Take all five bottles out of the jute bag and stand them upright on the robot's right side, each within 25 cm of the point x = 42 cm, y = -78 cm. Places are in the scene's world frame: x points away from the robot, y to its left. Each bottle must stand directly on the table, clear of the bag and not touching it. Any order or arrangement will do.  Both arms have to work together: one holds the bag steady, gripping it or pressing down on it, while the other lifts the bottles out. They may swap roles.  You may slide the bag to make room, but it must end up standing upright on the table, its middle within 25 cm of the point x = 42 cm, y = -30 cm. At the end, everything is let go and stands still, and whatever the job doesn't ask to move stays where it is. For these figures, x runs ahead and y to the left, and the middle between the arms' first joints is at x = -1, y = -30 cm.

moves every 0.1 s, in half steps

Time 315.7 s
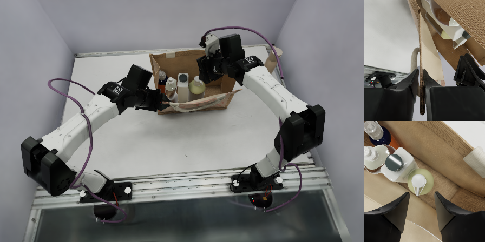C562 R517668390448563558576502565047 L482670355539582543516448584006

R477528517517494509500
R479504513515494509500
R482494507512494507500
R484488503510496507500
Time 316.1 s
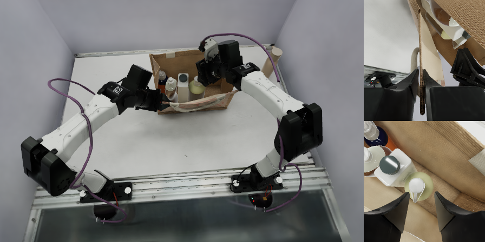C562 R516671392447559561576501565047 L482670355539582543516448584006

R486490501508496505500
R488492497506496504500
R488496495
R490498495
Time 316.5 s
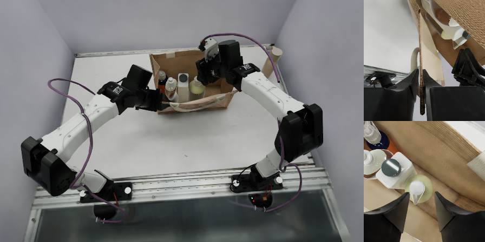C562 R515670392446557562575500566047 L482670355539582543516448584006

R492500495
R496500498
hold
hold
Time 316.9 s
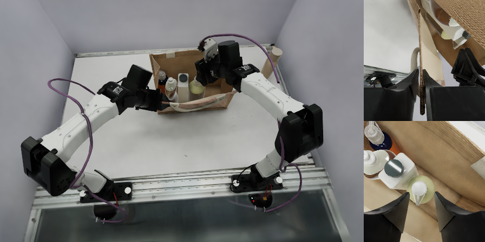C562 R514670392445556562575500567047 L482670355539582543516448584006

hold
R496510502
R492518503
R486534507
R481548513
R481558517
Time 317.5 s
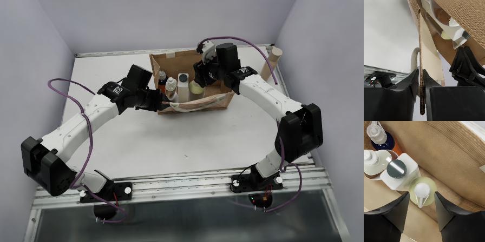C562 R512672391443554561573500568047 L482670355539582543516448584006

R481570521
R489570519494504498500
R495564516494506498500
R501548514496506498500
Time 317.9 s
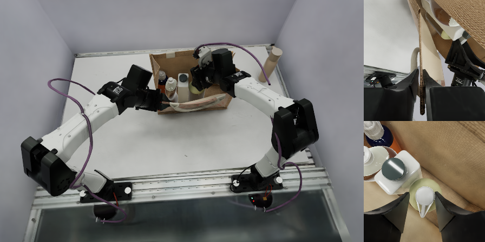C562 R510679392442555560572500569047 L482670355539582543516448584006

R501538512498506498500
R501534512496506498491
R501532510494506498491
R501530510494506498493
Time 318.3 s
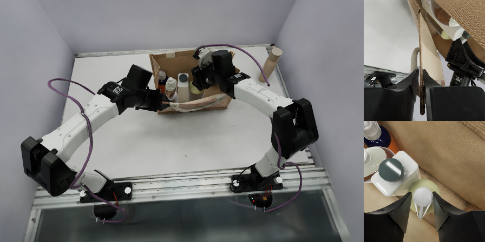C562 R510680393443554562573499568039 L482670355539582543516448584006

R502532506492504497500
R502532506492504497500
R502532506492504497500
R502530504492504497494
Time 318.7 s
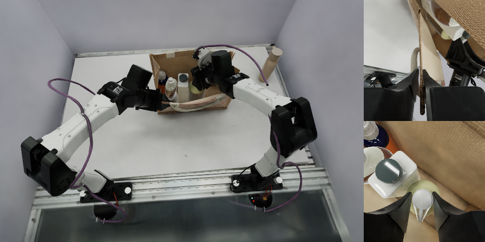C562 R510682394443554562573499568038 L482670355539582543516448584006

R502522500494504498494
R504512498496502500491
R504514496494502498493
R504514496494502498487
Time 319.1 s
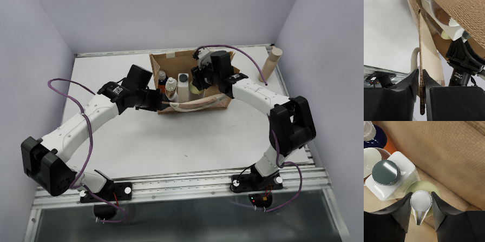C562 R510682394444554562574500567034 L482670355539582543516448584006

R504514496496500498488
R504514494496500496467
R504514494496500496467
R504514496496500496467
